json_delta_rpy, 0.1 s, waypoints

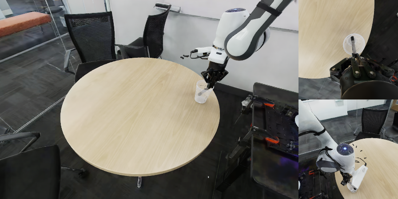R 414 -94 140, -3 2 -100, -80 -60 1, 14. Camera 433 590 636, 31 -64 -70, -90 -44 1

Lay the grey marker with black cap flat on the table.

{"arm": {"position": {"x": -22.3, "y": 25.0, "z": 73.1}, "rotation": {"roll": -5.3, "pitch": -4.5, "yaw": 0.2}, "grip": 0.00}}
